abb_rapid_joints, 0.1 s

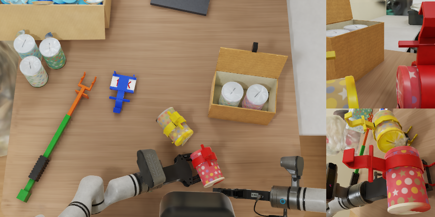R joints 8 88 -143 -56 -27 -60 117, 208 -100 66, 15 90 -40, 16 -43 -89, 35. L joints -13 -119 130 43 41 41 -44, 289 -52 18, 33 -87 -38, -93 -36 1, 40. Camera -6 51 1324, 34 0 -94, 1 -100 0
T_ROB_R: MoveAbsJ [8.0,88.3,-142.8,-56.4,-27.3,-60.0,117.2], vmax, fine, tool0;
T_ROB_R: g_MoveTo 35.0;
T_ROB_L: MoveAbsJ [-13.2,-119.3,129.7,43.2,40.7,41.3,-43.7], vmax, fine, tool0;
T_ROB_L: g_MoveTo 40.5;

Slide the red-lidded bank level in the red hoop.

T_ROB_R: MoveAbsJ [9.2,88.9,-142.6,-55.7,-27.0,-60.0,118.0], vmax, fine, tool0;
T_ROB_R: g_MoveTo 34.4;
T_ROB_L: MoveAbsJ [-13.3,-119.4,129.4,42.8,40.6,41.6,-43.4], vmax, fine, tool0;
T_ROB_L: g_MoveTo 0.0;
